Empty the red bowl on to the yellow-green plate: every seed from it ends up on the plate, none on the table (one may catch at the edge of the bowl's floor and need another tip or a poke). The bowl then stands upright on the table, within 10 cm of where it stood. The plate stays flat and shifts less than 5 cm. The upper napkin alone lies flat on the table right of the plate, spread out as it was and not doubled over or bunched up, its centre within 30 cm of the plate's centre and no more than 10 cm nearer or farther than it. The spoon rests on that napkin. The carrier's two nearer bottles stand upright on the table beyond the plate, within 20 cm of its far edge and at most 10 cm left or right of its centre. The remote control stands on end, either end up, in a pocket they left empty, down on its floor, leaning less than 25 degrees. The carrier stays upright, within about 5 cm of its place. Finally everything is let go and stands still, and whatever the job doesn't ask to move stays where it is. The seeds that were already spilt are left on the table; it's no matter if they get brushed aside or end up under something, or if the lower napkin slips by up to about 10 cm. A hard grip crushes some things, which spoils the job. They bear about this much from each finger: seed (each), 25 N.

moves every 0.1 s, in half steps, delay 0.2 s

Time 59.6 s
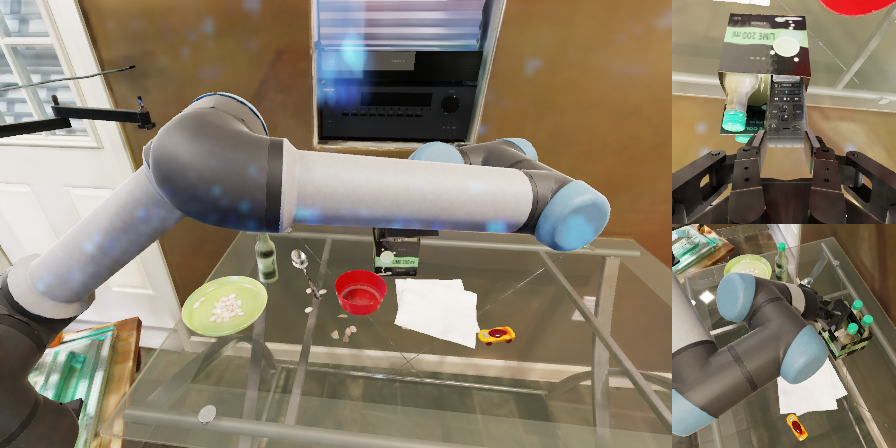C530 R534582417497564577400499497030

R501490494
R501492496
R502494498
hold
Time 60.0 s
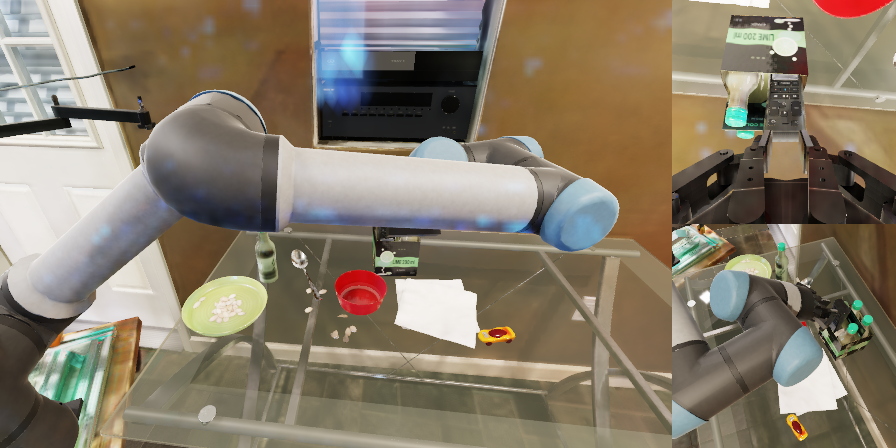C530 R534580416497564576400499497025

hold
hold
hold
hold
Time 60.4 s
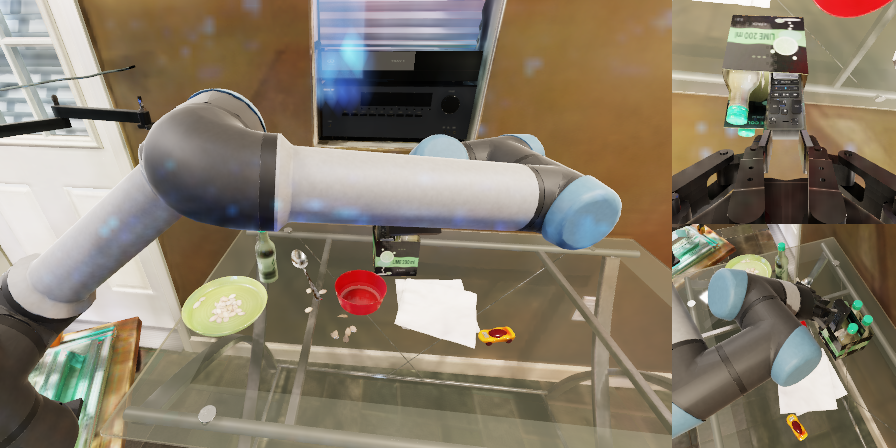C530 R534579415497564577400499497025

R500488498513492495500
R499476494527484492500
R500466490540478487500
R501464487548476486500
R503464485552478483500
R504466483555482480500
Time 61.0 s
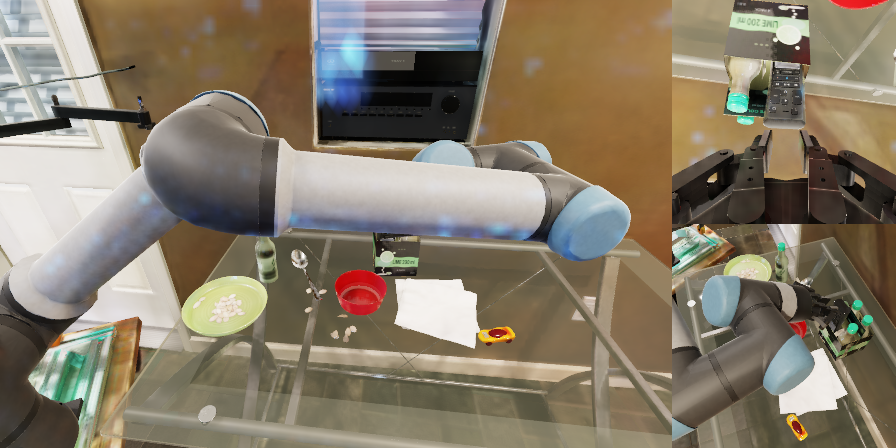C530 R534576415495557582400504491025

R506470480557486478500
R508472480559492477500
R509476477556498476500
R513480475556504476500
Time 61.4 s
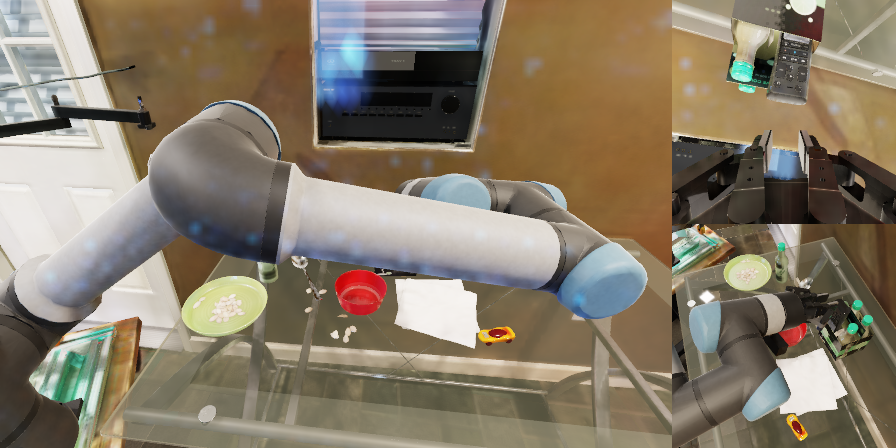C530 R534571413491538592402515485025

R516484472554510474500
R518486470551516473500
R521492467547524473500
R523496464544530476500
